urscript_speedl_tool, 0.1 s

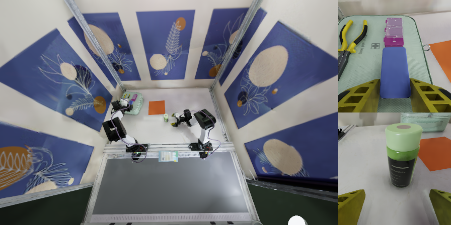R 11 904 438, -94 32 12, 13 1 99, 89. L -435 820 574, 14 58 80, 99 -2 -16, 36. Camera 942, -2 86 50, 100 2 0

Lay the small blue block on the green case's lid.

speedl(in_tool([0.006, -0.002, 0.068, 0.01, 0.03, 0.03]), a=5) # right
rq_move(7) # right
speedl(in_tool([-0.015, -0.001, 0.013, 0.00, 0.00, 0.00]), a=5) # left
rq_move(255) # left
